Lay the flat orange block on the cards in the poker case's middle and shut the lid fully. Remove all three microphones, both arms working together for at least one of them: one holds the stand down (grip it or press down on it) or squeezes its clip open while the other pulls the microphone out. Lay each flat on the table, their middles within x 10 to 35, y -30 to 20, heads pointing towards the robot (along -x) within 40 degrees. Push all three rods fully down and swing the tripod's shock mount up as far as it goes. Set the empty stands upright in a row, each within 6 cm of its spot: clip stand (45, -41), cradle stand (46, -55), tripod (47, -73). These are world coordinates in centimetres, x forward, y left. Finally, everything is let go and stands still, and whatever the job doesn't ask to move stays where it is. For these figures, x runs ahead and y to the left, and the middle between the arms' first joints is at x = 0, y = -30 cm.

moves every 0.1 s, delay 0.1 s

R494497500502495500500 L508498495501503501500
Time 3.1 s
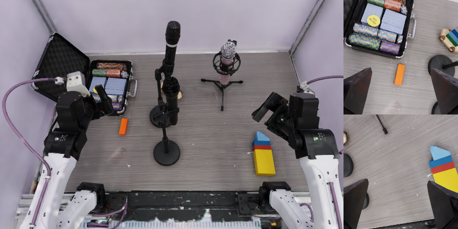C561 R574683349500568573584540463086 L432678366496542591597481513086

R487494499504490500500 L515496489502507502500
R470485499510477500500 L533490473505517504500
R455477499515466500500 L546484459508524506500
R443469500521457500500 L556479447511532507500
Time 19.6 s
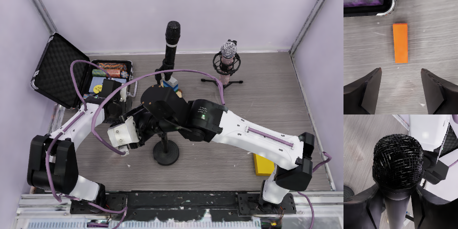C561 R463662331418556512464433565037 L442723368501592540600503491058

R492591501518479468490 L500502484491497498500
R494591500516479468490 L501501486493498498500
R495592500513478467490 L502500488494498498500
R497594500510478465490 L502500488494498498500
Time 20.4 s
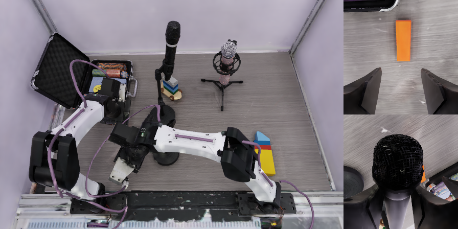C561 R457721332464593501411466531037 L442724367501592538600503492058

R507546498501487482490 L501500488494498498500
R507537498501490488490 L501500490494498498500
R509530497501493492490 L501500491495498499500
R507527498501495495490 L500499492496498499500
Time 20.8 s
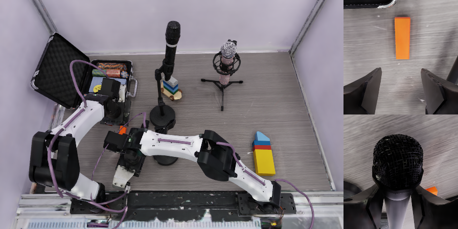C561 R457733332476597499406477523037 L442724366501593536600502492058

R506526498501496496490 L500500492496498499500
R505524498500497496490 L500500492496498499500
R504518498500497496490 L500500492496498499500
R504512498500497496490 L500500492496499499500
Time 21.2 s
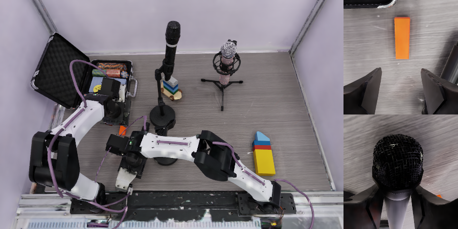C561 R458738332477597499405477523037 L442724367501593537600502492058

R505508498500497496524 L500500492496499499500
R506507498500497496524 L500500492496499499500
R506507497500497496524 L500500492496499499500
R507507497500497496500 L500500492496499499500
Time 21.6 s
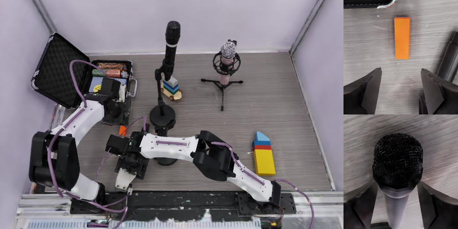C561 R457739333476597499405477522060 L442724366501593536600502492058

R507507497500497495500 L500500493496499499500
R508507497500497495500 L500500495497499499500
R508507497500497495500 L500500498
R508507497500498495500
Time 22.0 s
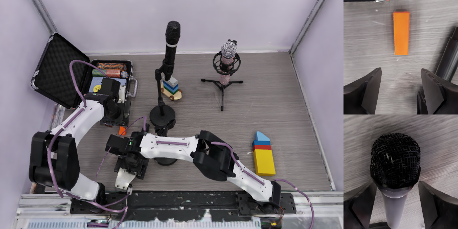C561 R457739333475597500405476522060 L442724365502594534600501493058

R508507496500498495500
R508507496500498495500
R508507496499498495500
R508507496499498495500
R508507496499497495500
R508507496499498495500
R508507496499498495500
R508507496499498495500
R508507496499498495500
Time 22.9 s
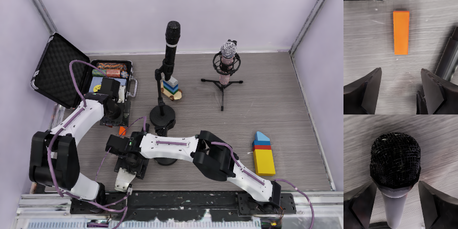C561 R457739333476597500405476522060 L442724365502594533600500493058

R508507496499498495500
R508507496499498495500
R507506497499498495500
R506506497500498496500
R506505498499499497500
R506505498499500497500
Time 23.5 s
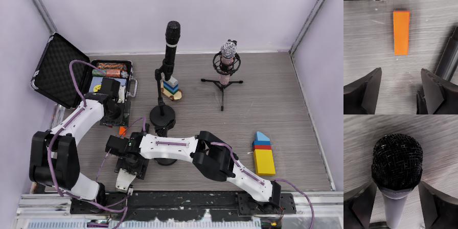C561 R457739333477597500405477520060 L442724365502594533600500493058

R506505498499500497500
R506505498499500497500
R506505498499500497500
R506505498499500497500
R506505498499500497500
R506505498499500497500
R506505498
R505505498
R506498498 L499505501
R508492498 L499510503500500501500
R512475496 L499523507
R515458495499501500500 L499534510500501502500
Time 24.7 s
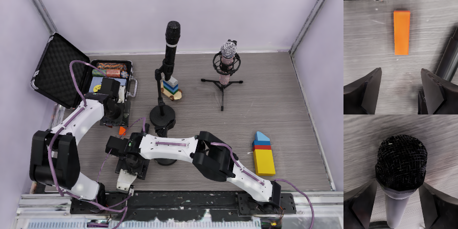C561 R458740332479598500404480519060 L442725365502595532600500493058

R523447485498502506500 L499541512
R527437477498503513500 L498543512
R537436467497505523500 L498536511
R535439463495507531500 L498528511503502501500
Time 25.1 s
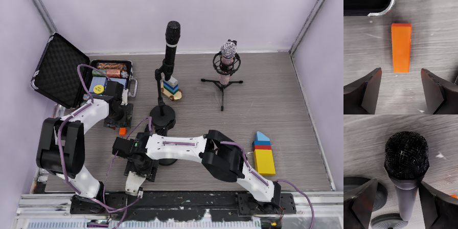C561 R471734327485599498403486520060 L442735368501595530600501494058

R539447467493512538486 L498518507503502501500
R539451474490515542486 L498512503502502501500
R542452489488521545489 L498508499501502501460
R544451500486524546500 L498507497500502502460
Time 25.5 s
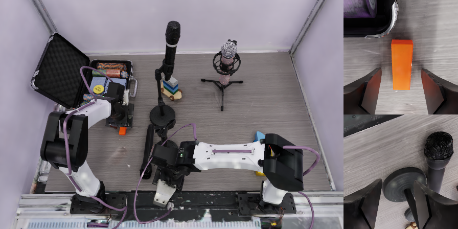C561 R494724315465593494410468529047 L442739371501595532600500494053

R544451521485531546500 L498508495500502502460
R546454531485533544500 L498508495500502502476
R546458542485536542500 L498508495500502502477
R546462547486537540500 L498508494499502502477
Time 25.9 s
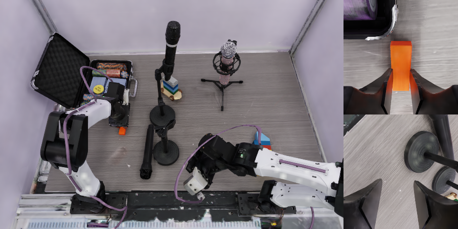C561 R516716321434575502441446560047 L442739372502595533600500494024

R544466553488536538500 L498508494
R542468556490535536500 L498508494
R538469561493532535500 L498500495
R536467566496530535500 L498493496500502501490
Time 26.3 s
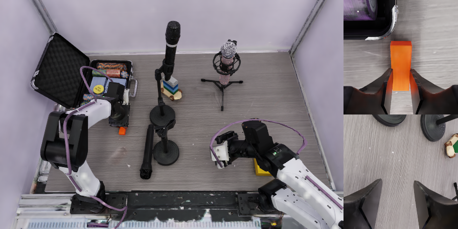C561 R535711339421554529493445583047 L442739372502594533600500494024

R532464571500525534500 L499474498
R532464576502522533500 L500455500
R530461580504517531500 L501449502501501500490
R530455584507514530500 L501448505503501500490
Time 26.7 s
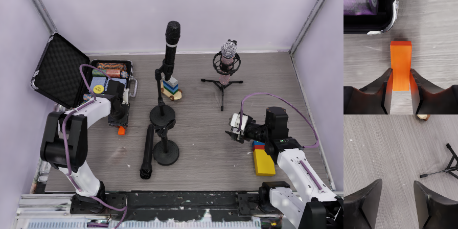C561 R551711361424538553540464584047 L442733373501595531600501494024

R529444590510510529500 L500466498
R529435595513507528500 L499483492
R527431596512502527500 L499492492
R525434592508497527500 L500492495
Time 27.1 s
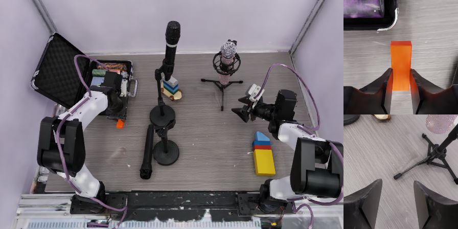C561 R561708388424522562560484579047 L442727373501595531600501494024

R519438578505492524500 L500491498
R515442564502489521500 L500491499
R508450539502489515500 L501491500
R504457522502491511500 L501491500
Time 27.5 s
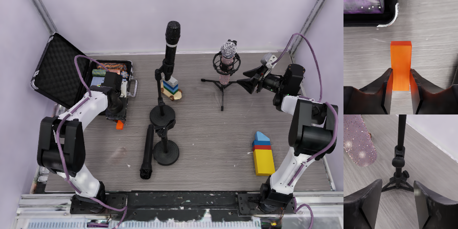C561 R566699412419507558558501582047 L442727372501595531600501494024

R502466507504494506500 L501491500
R502471502506496503500 L501491500
R504474502508498500500 L501491500
R505475503509499499500 L501491500
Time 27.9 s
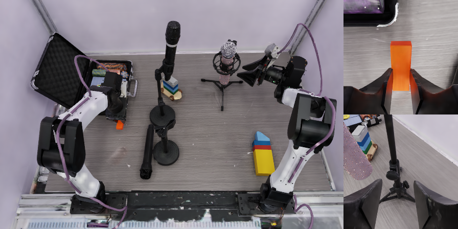C561 R565697413416504554554508584047 L442727372501595531600501494024

R505475504509499499500 L501491501
R505476504509499499500 L501492501
R506476505510500499500 L501494501
R506476505510500498500 L501497501
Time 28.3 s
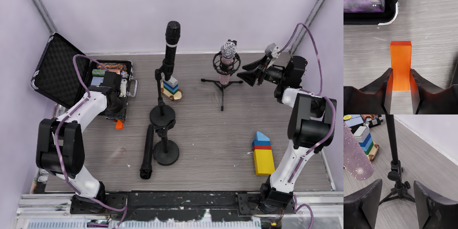C561 R565696413415504553553509584047 L442725372501595532600501494024

R506477505510500498500 L501497501
R506477504510500498500 L501497502
R506477504510500498500 L501497502
R506477505510500498500 L501497502
R506477505510500498500 L501497502
R506477504510500498500 L501497502
R506477504510500498500 L501497502
R506477504510500498500 L500497502
R506477504510500498500 L500498502
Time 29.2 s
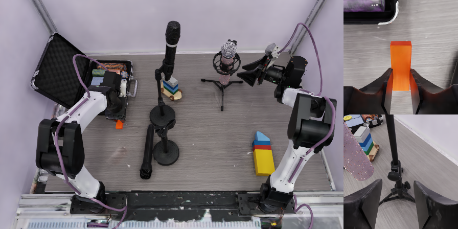C561 R565696413415504553553509584047 L442725372501595532600501494024

R506477504510500498500
R505478504509500498500
R504481503507500499500
R501486501505500499500
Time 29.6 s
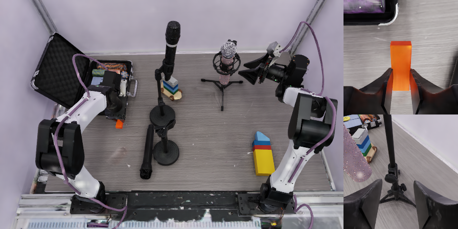C561 R567693414416502553554503584047 L442725372502595532600501493025

R500490500503500500500
R500491500
R500491500
R500492500
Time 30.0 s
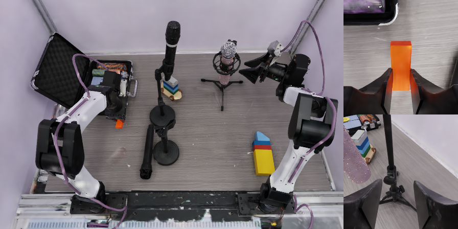C561 R567692414415501553553503585047 L442725372502595532600501493025

R500492500
R500493500
R500493500 L497496508
R500493500 L495491516501499500490
R500493500 L488485538500498500490
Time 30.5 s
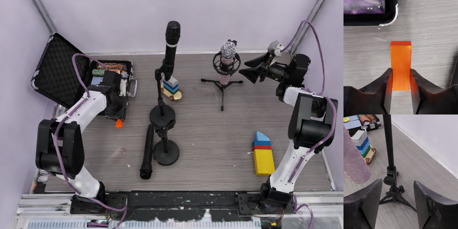C561 R567692414415501553553502585047 L443722374502594534600501493025

R500493499 L480486554498497500490
R500493499 L471497568495497500490
R500494499 L468507570493498500490
R500494499 L470515565492501499490
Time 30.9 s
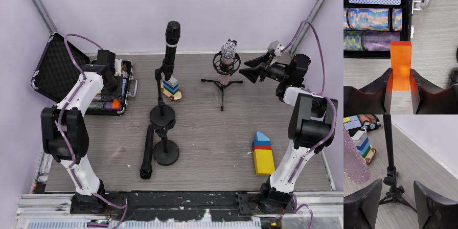C561 R567692414415501553553502585047 L436714398500592539600502497025

R500494499 L473517563492503499490
R500494499 L478517549492503499490
R500494499 L481516538492503498490
R500494499 L488521518491503498490
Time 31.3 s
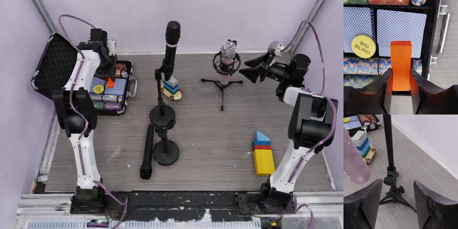C561 R567692414415501553553502585047 L428715421499592540600503496025

R500495499 L492525506491502498490
R500495500 L496535495490502498490
R500497500 L498541493491501498490
L498545495494501497490
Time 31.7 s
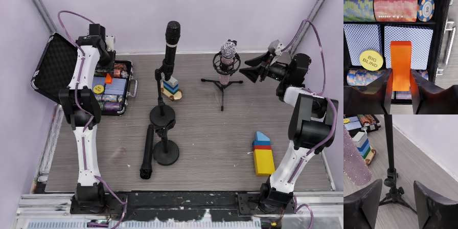C561 R567691414415500553553501585047 L426718424499593537600503494025

L498550495495500497490
L498547497496500497490
L497534501
L497521506
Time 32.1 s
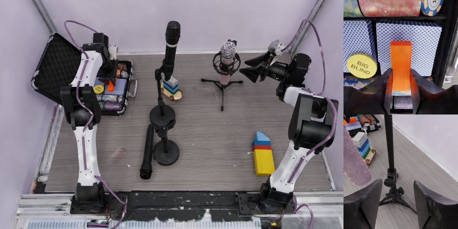C561 R567691414415500553553501585047 L427729422500595532600502493025

L497518503
L498514500
L498514499
L498513497498499498522
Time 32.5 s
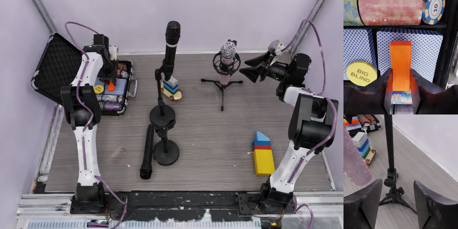C561 R567691414415500553553501585047 L426730423500594534600502493025

L498513497498499498522
L498513496498499498521
L498513496498499498500
L498513496497499498500
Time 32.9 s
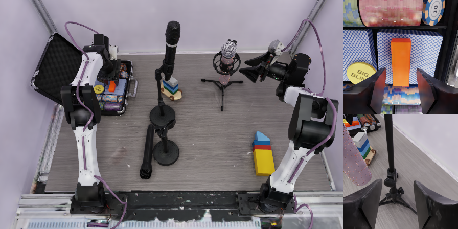C561 R567691414415500553553501585047 L426730424500594535600502493045

L498512496497499498500
L498512496497499498500
L498505496497499498500
L498499496497499498500
L498481495
L499465496499500498500
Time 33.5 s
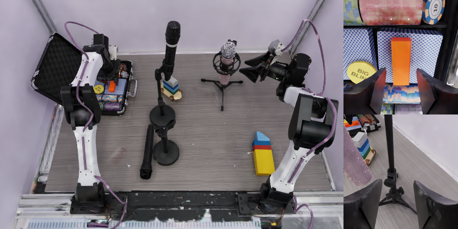C561 R567691414415500553553501585047 L426729423500594535600502493045

L504463487500501498500
L509469477501501498500
L519476459503504498500
L529466454510506498500
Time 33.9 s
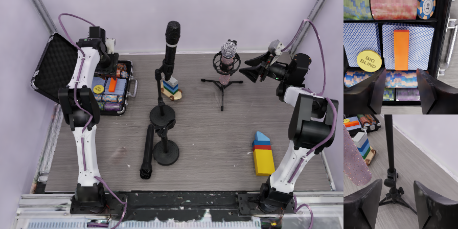C561 R567691414415500553553501585047 L427720421501594535600502493045

L540452455521509497500
L551443461529512496500
L558446461531514494537
L559452461530515493537
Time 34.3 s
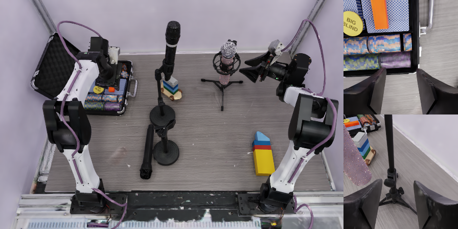C561 R567691414415500553553501585047 L439705399506587549599503483055

L560458461528517492526
L562462460526518491500
L566463460526520490500
L569463460525522488500
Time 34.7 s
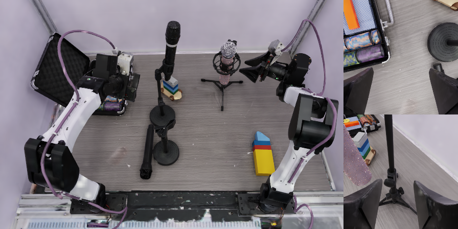C561 R567691414415500553553501585047 L456692383522571566593504465082

L572464462525523486500
L574465465524524484500
L578465471524524482500
L582465475523524480500
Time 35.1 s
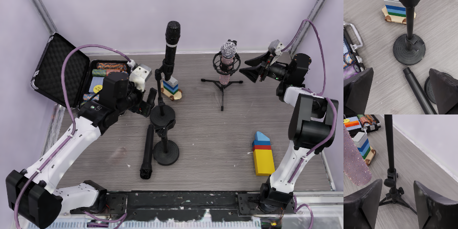C561 R567691414415500553553501585047 L478681369548551572581505442082

L585463486524522477500
L588462494524520475500
L588461510525516472500
L589463523524513471500
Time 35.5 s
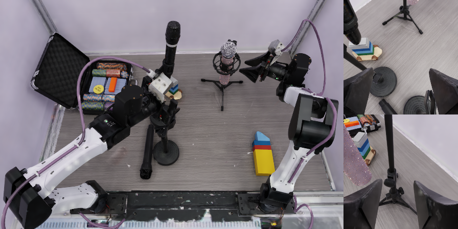C561 R567691414415500553553501585047 L503672364571524566567506426082

L582466539524508470500
L575463549524505469500
L562453555524502469500
L551444555525500469500
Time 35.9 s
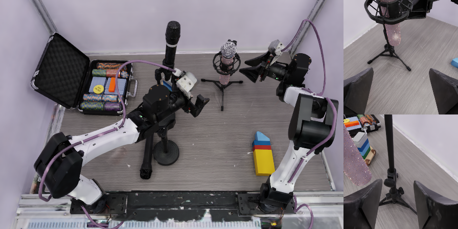C561 R567691414415500553553501585047 L527674378578502563563506423082

L533447542521500474500
L518456531516499479500
L506470517510500486500
L502479508507500490500
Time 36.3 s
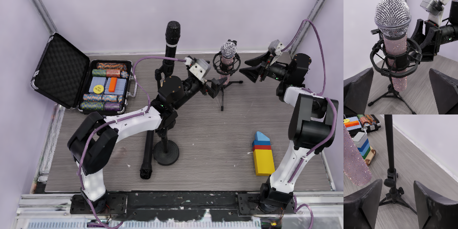C561 R567691414415500553553501585047 L537665389575480563565506424082

L501487503504501493500
L501494502502501495500
L501497502501501496500
L501498502501501496500
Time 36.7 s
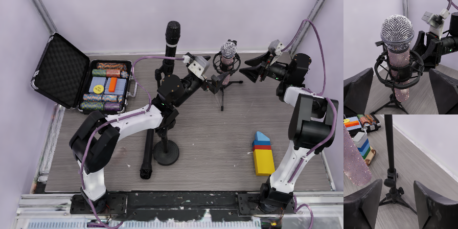C561 R567691414415500553553501585047 L537661389574474562565507425082

L501498503501501496500
L501499502501501496500
L501499503501501497500
L501500503500501497500
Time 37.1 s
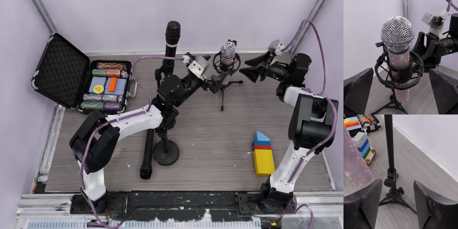C561 R567691414415500553553501585047 L537660389574473562565507425082

L501501503500501497500
L501501503500501497500
L501501503500501497500
L501501503500501497500
L501501503500501497500
L501501502
L501500502
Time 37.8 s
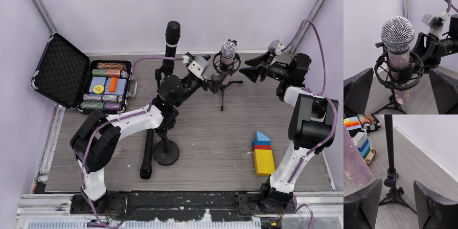C561 R567691414415500553553501585047 L537661390574473562565506424082

L500498500
L500496500
L500497500
L500497500
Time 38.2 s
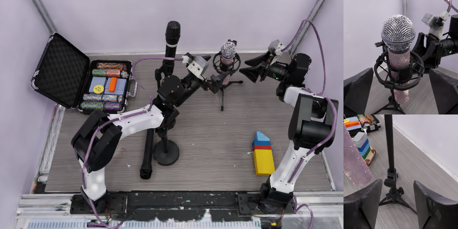C561 R567691414415500553553501585047 L537661390574472562565505424082

L500498500
L500498500
L500498500
L500498500
R494500501500497500500 L503497503
R488501502500495500500 L506496506
R474502505499490500500 L514495514499501501500
R462507507497485500500 L521498520
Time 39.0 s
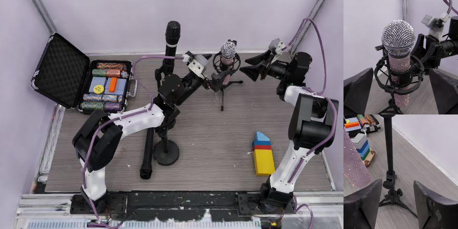C561 R566688415415499552552498585047 L539658391573470561565505424082

R453512509496483500500 L525503523497500503500
R454520510494483500500 L526510524496500504500
R464525507493487500500 L521516518495500505500
R473524507494491500500 L517516513495500505500
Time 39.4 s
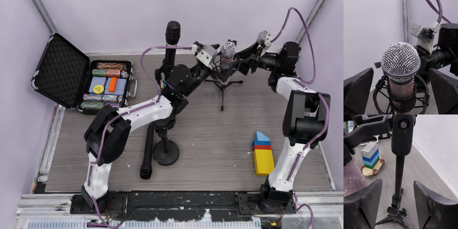C561 R552685418407500537537498593047 L546655399573468560565505424082

R483522503495495500500 L510514506496500504460
R489520502496497500500 L506510502497500503460
R493519501496498500460 L503508500497500502460
R495519502496498500460 L503508500497500502460
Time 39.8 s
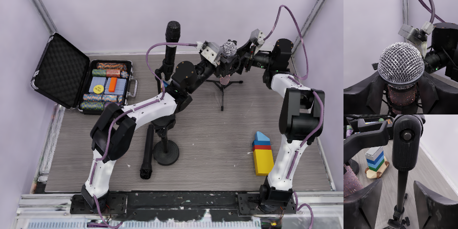C561 R549686418406500534534499594035 L548657400574470561565505424047

R495519502496498500466 L503508500498500502460
R494519499497497500491 L502508500498499503460
R494519499497497500491 L502508501498499503490
R494519499497497500491 L502508501498499503490
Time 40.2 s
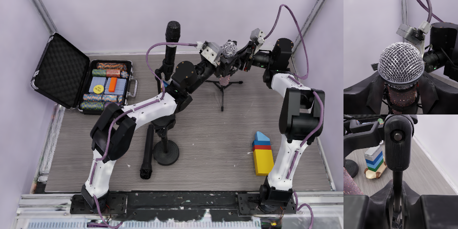C561 R550686419407500535535500593010 L548657400574470560564505423047

R494519499497497500491 L502508501498499503490
R494519499497497500491 L502508501498499503490
R494519499497497500491 L501508501498499503490
R494519499498497500491 L502508501498499502490
R494519499498497500491 L500500500500499500490
R495518499498497500491 L499491498502499498490
R497523499496498500491 L497476496504499497490
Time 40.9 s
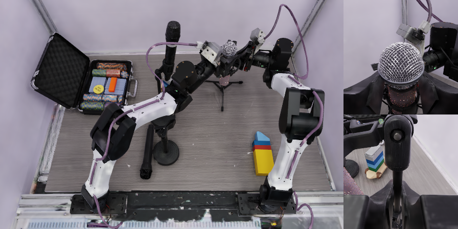C561 R550686419406500535535500594010 L548657400574470560564505423047

R500527500494499500491 L495461493505499495490
R503532500492500500491 L494447491505499495490
R505536499490501500491 L492435489505499495490
R504536499491501500491 L490422485506499495490
